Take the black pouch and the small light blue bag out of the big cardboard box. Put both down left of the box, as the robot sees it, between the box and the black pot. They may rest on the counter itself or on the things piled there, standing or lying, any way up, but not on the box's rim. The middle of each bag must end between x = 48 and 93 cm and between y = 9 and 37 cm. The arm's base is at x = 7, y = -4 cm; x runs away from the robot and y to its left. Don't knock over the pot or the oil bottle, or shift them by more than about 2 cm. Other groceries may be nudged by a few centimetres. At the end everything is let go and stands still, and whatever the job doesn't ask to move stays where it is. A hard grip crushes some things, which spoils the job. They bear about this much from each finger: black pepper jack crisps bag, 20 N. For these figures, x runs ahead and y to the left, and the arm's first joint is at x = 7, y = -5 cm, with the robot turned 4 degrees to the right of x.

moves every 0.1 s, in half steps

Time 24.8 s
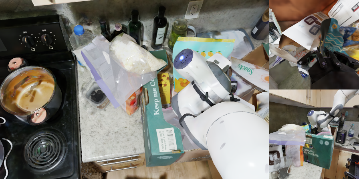C564 R596698345567574503427565521028e543592239

R497500497
R496498498
hold
hold
R500496497
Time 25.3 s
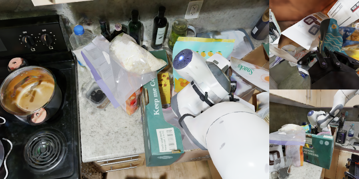C564 R595698346567574503427565520028e543592239

R500496497
R500496497501500499487
R500496497501500499487
R500498497500500500489
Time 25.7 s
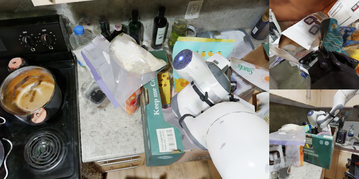C564 R595698346567574503427565521015e543592239

hold
hold
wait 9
R500500500500500500492
R500500500500500500492
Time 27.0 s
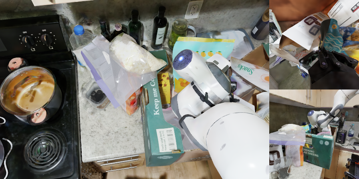C564 R595698345567574503427565521010e543592238

R500500500500500500494
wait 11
R500496500
R500492500
R499484499
R499476499
R499468499
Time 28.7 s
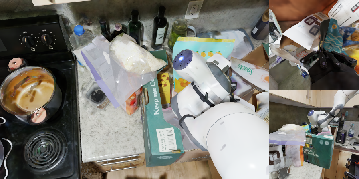C564 R595697345567574504427565521007e543591238

R499462499
R497466497
R499474496
R499480496
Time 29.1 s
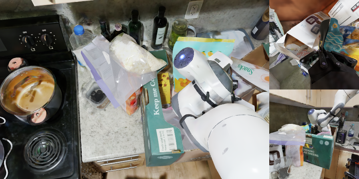C564 R595695346567574505427565521007e542591237

R500486494
R499486496
R499486496
R500486497
R499488499
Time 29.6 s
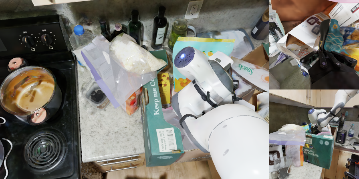C564 R595694345567574504427565521007e542590236

R499492501
R499496501
hold
hold
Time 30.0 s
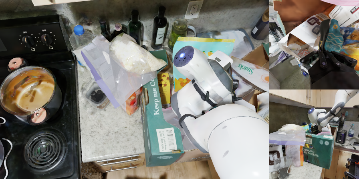C564 R595693345567574503427565521007e542590236

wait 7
R497494503
R494486503497502500500
R487472504496504498500
R482460504496504498500
R476450504493502498500
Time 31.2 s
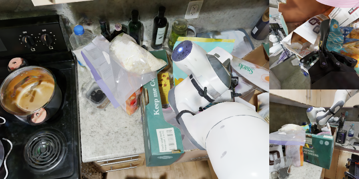C564 R593689345567574501428566521007e541590236

R472444502493498498500
R466434502492492497500
R460424502492486497500
R456418501492482497500
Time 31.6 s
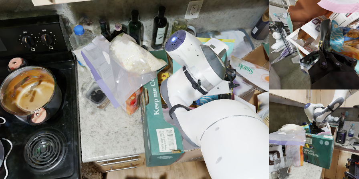C564 R588680347569573500428568515007e540589234

R456414498493480498500
R456414498494478500500
R453414500496476501500
R453412503499476501500
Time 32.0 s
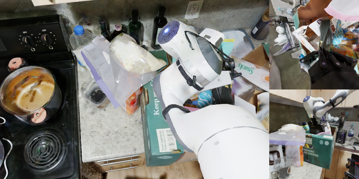C564 R582667347569572504428569504007e538586228

R453414503499474501500
R455414502501474501500
R458414502501474501500
R463414499501476501500
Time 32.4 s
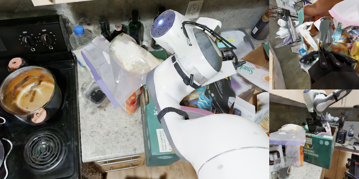C564 R575654348568573512427568494007e537583222

R465414498501476504500
R466412496501476504500
R469412497501476504500
R469412494500478503500
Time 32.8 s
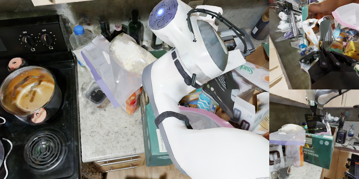C564 R571641348564574520427567485007e537581215

R469412494498478504500
R465414489498478504500
R462416486497476506500
R455426476497474503500
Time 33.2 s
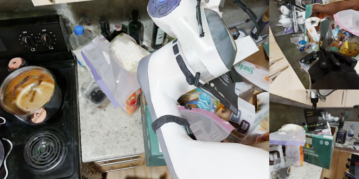C564 R565629346560576525428565475007e537580209

R450436471497474503500
R458456474499478501500
R468474478501484501500
R479488484503488500500
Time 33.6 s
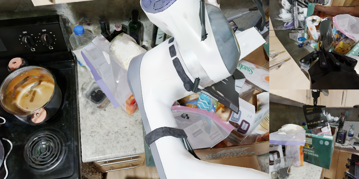C564 R559621342556577529430563466007e537579204

R486496486503490500500
R486498488503492500500
R486498488503492500500
R489498494504494502500
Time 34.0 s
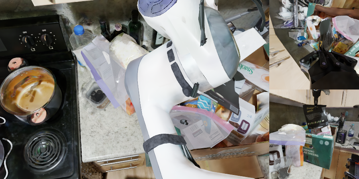C564 R558620340555578530432563463007e537579202

R493500496504496502500
R496500498
hold
hold
hold
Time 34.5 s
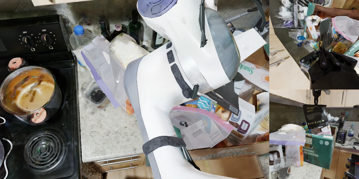C564 R557620340555578530432563463007e537579201

hold
hold
hold
hold
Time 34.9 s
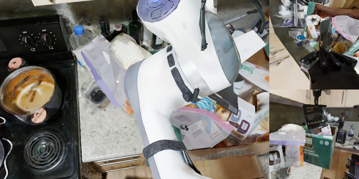C564 R556620340554578532432563463007e537579200

hold
R503502503
R504500502
R504500502
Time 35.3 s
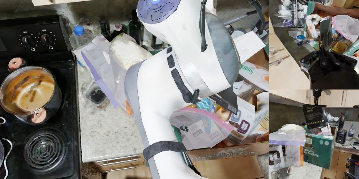C564 R556620340554578532432563463007e537579199

R504500502
R504500502
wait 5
R490498496500496500500
R478496488500492500500
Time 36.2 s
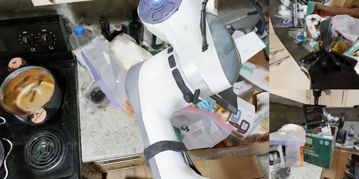C564 R557620340554578533432563464007e537579199

R458494477499486499500
R440490463497480500500
R425488450497474500500
R416488442496472501500
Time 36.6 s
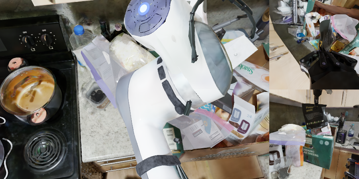C564 R549619337552577537435564459007e537579194

R412488437496470501500
R414490436494470503500
R414492439494468503500
R415494440494468503500
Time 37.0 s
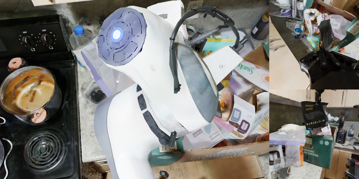C564 R537617329546578543440563451007e538579186

R413494442494468503500
R413496444494468503500
R409496449494468503500
R408498453494468503500
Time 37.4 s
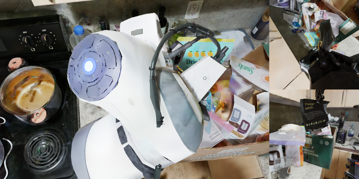C564 R524616322540578548447562442007e540580179

R406500457496470501500
R406500463496472501500
R404502467496474501500
R403504471496474501500
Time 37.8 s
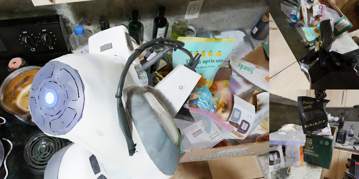C564 R510616318533578552454562436007e541581176

R403506477494476500500
R403508480494476500500
R401508484494476500500
R398510489494476500500
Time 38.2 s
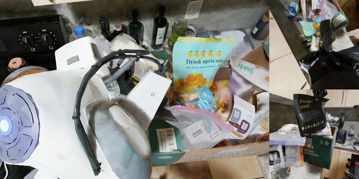C564 R497616314528578555460562432007e541581176

R397510494494478500500
R395510495494478500500
R393508498494478500500
R391506499496478501500
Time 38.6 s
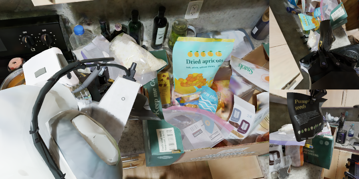C564 R483618312523578558468563429007e539580178

R392512501494478503500
R398518501494478503500
R422516503493482501500
R440524504494486500500
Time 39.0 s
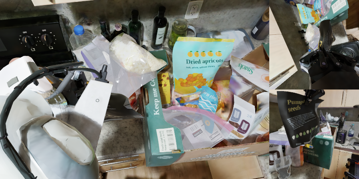C564 R471621312518578560474562426007e538580181

R456528503494490500500
R465532504494490500500
R469532502496492501500
R476524501496494501500
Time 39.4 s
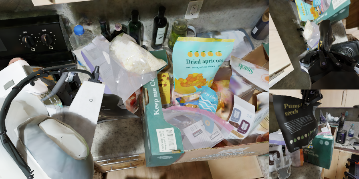C564 R467625312516579560477562425007e537579183

R482522498497494500500
R483520497
R485520495
R486522497
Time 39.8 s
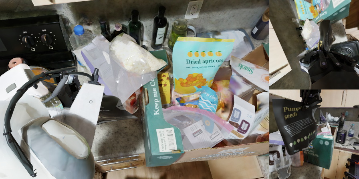C564 R467628312515579560478561424007e537579183

R487522498497496500500
R487518498
R489512500
R489506500
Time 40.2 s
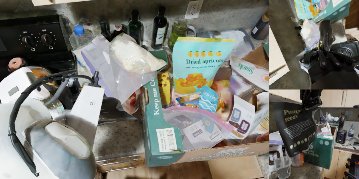C564 R466631312514579559479561424007e537579183

R489504500
R489502500
R492502500
R492500500
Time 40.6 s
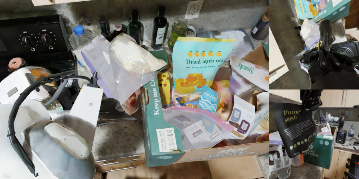C564 R466631312514579559479561423007e537579183

R496498501
R497498503
R497496503
R497496503
hold
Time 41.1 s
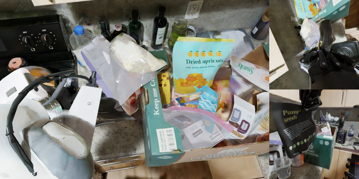C564 R465631312514579559479561423007e536579184

hold
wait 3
R503502497
R503514497500498500500
R503528497
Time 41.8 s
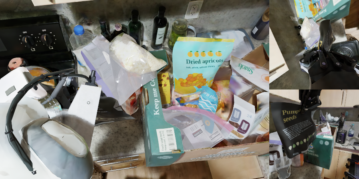C564 R465631312514580559479561423007e536579184

R503552497
R503572497500494500500
R504590499501494501500
R506598500503492500500
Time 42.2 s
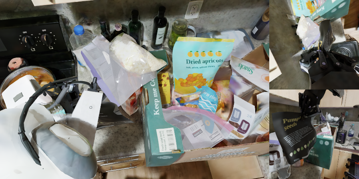C564 R464641312512581558480559422007e536579185

R510600502504492499500
R511600500504492499500
R513598502506494500500
R513598502506494500500
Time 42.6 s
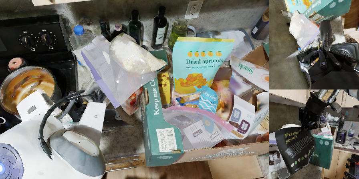C564 R463656312510581558483559421007e535579187

R515596505506492500500
R514592506504492499500
R513570505504494499500
R513558507504496499500
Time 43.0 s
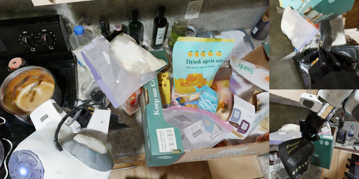C564 R464668313509581558485559420007e533579191

R511548512506496500500
R512542513506496500500
R511540512506496500500
R510530507
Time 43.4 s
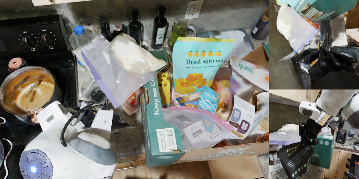C564 R465674315508580559486559421007e532579195

R508524506
R507520504
R507520504
R508520506
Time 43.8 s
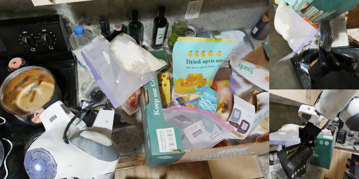C564 R465677316508580559486560421007e531579197

R508522506503496500500
R508520506
R507514502
R506510500
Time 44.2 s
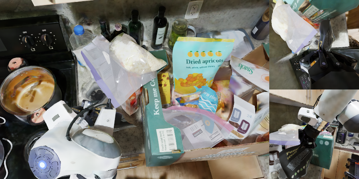C564 R466679317508580559486559421007e531579199

R504504499
R503502497
R503502497
R503502497
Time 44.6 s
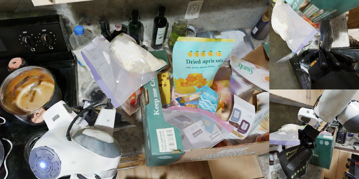C564 R466679318508580559487560421007e530579199

R504502496
R506504494
R506502494
R504498496
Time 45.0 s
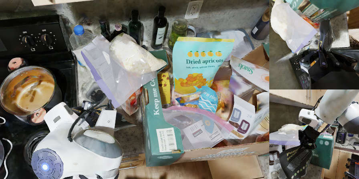C564 R466680317507580560487560421007e530579199

R504496496
R503494497
R503494497
R503494497
R501496499
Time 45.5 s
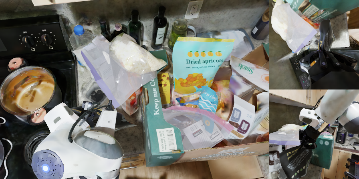C564 R466680317507580560487561421007e530579198

hold
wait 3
R501514504
R503528509500498500500
R504552516500494500500
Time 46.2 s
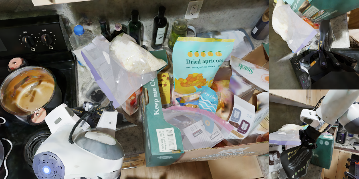C564 R467680317507579561488562422007e530579198

R505572523499492501500
R506580533496490501500
R508576537496490501500
R506562538496492501500
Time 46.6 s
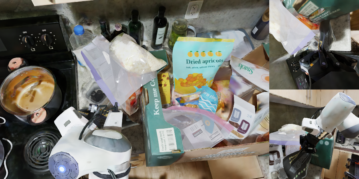C564 R470690319505579561492561422007e529580204

R501542533497494503500
R498530535497496503500
R495522535500496503500
R496522534500496503500
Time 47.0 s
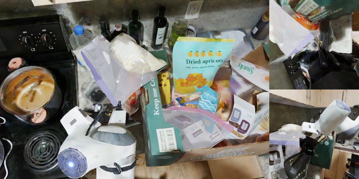C564 R471694322504579561494561421007e529580209

R497522531
R497524528
R494524525
R491526525
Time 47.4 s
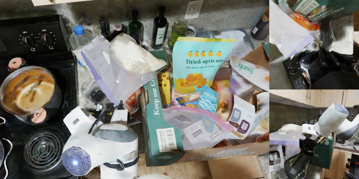C564 R472697323503579561494561421007e529581211

R492526524
R491520522
R492518521
R493516518
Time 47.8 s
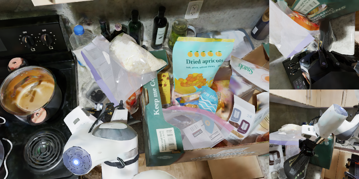C564 R472697324503579561494562421007e529581213

R493516518
R493516515
R493516515
R494516514
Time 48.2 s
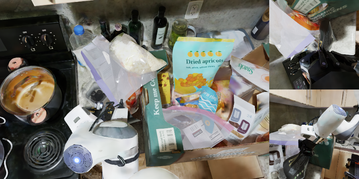C564 R472698325503579561494561421007e529581214

R494514508
R494512503
R494510497
R494504494
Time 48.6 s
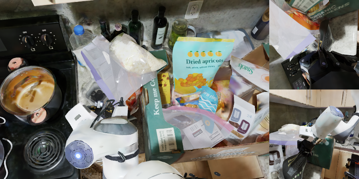C564 R471699327502580561494561421007e528582216

R497500494
R500500494
R502500496
R503500497
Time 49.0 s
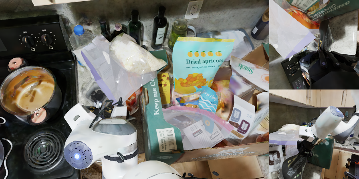C564 R471700326502580561494561421007e528582216

R504500496
R504498496
R504498496
R504498496
R504498496
R504498496
R504498496500500500537
R504498496500500500537
R503498497500500500535
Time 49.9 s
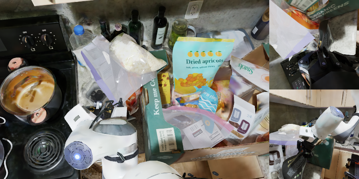C564 R471700326502580560494560420024e528582216

R503496500500500500525
R501492501500500500515
R501492501500500500506
R501494501
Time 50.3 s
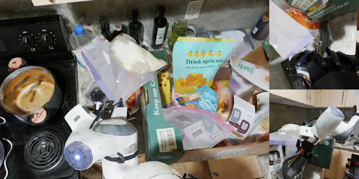C564 R471700326502580561494561421045e528582216

hold
hold
hold
hold
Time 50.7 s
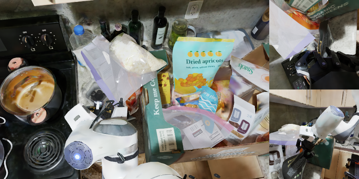C564 R471699326502580560493560421045e528582216

hold
hold
hold
hold
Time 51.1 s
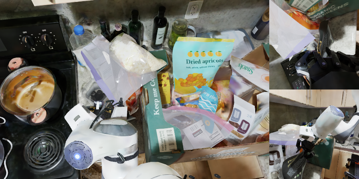C564 R471699326502580560494560420045e528582216

hold
hold
R499474482
R499450462
R505420448
